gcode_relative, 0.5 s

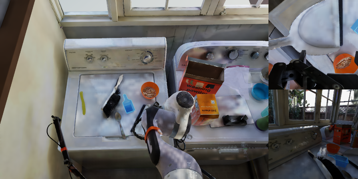R 429 115 218, 15 18 -97, 35 91 22, 85. Camera 16 155 1239, 46 11 -88, 24 -97 0

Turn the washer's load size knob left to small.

G91 G1 X29.9 Y45.2 Z-7.0 A0.8 B-4.5 C-2.1 S84.6
